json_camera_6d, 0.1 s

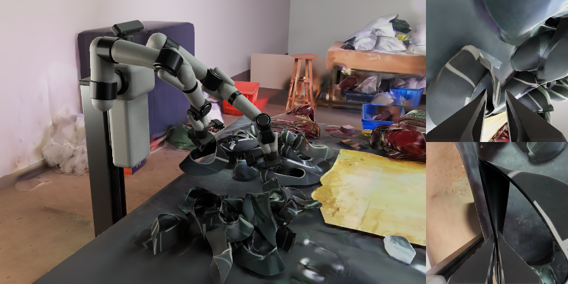R -50 30 2002, -3 68 73, 69 54 -48, 3. L 264 106 2099, 20 56 80, -17 -79 59, 27. Camera 887, 0 -94 -34
{"right": {"position": [-0.050, 0.030, 2.002], "rotation": [0.722, -0.491, 0.487, 0.691, 0.542, -0.478], "gripper": 0.003}, "left": {"position": [0.264, 0.106, 2.099], "rotation": [-0.965, 0.254, 0.061, -0.169, -0.787, 0.593], "gripper": 0.027}}

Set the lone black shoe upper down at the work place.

{"right": {"position": [-0.049, 0.042, 1.933], "rotation": [0.661, -0.514, 0.547, 0.746, 0.526, -0.408], "gripper": 0.000}, "left": {"position": [0.266, 0.119, 2.110], "rotation": [-0.967, 0.247, 0.061, -0.163, -0.783, 0.600], "gripper": 0.016}}
